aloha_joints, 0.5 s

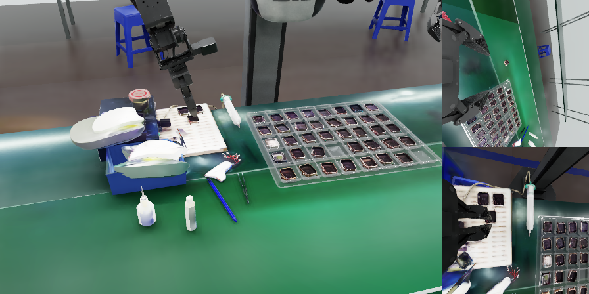R joints -67 -99 116 -129 -4 17 36, 172 -350 53, -1 26 -97, 100 3 0, 11. L joints 33 9 61 -139 0 45 -76, 267 459 247, 76 -28 -59, -36 -93 -2, 92. Camera 1150 -482 650, -78 18 -60, 22 98 0
[0.568, 0.152, 1.063, -2.431, 0.002, 0.778, -1.329, 1.00, -1.164, -1.726, 2.020, -2.257, -0.075, 0.301, 0.629, 0.12]

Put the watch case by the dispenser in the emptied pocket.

[0.568, 0.152, 1.063, -2.431, 0.002, 0.778, -1.329, 1.00, -1.170, -1.738, 2.011, -2.270, -0.072, 0.306, 0.640, 0.13]
